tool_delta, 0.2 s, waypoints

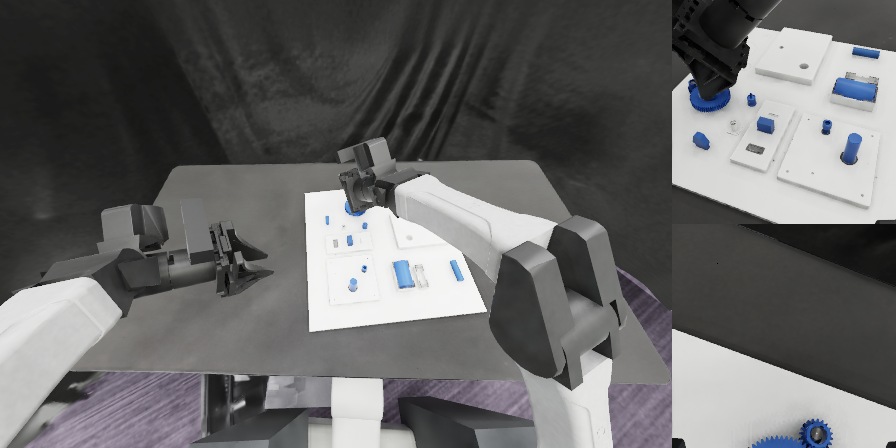R 37 512 396, -30 71 64, 90 0 43, 30. L -153 417 180, 81 43 41, 45 0 -89, 35. Camera 547, -3 84 54, 100 4 0

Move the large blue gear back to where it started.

R542513454498510502470 L500500500500500500501
